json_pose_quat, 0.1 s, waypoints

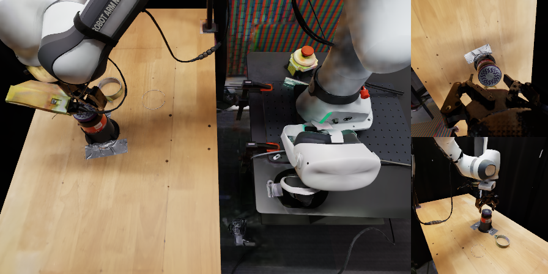R 663 110 133, 0 1 -100, 98 -17 0, 87. Camera 319 475 729, 3 -45 -89, -100 -7 0
{"arm": {"position": [0.663, 0.110, 0.133], "rotation": [0.003, -0.766, -0.642, 0.000], "gripper": 0.087}}

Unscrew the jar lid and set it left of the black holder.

{"arm": {"position": [0.668, 0.113, 0.130], "rotation": [0.001, -0.766, -0.643, 0.000], "gripper": 0.084}}
